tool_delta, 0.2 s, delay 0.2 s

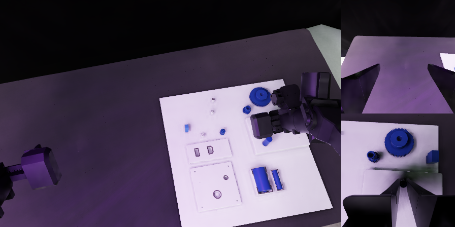R 284 719 303, -10 91 41, 98 1 22, 9. L -286 487 137, -14 68 72, 98 -3 21, 86. Camera 754, -1 91 41, 100 1 0

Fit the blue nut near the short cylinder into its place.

R504500493500500500491 L500500500500500500500
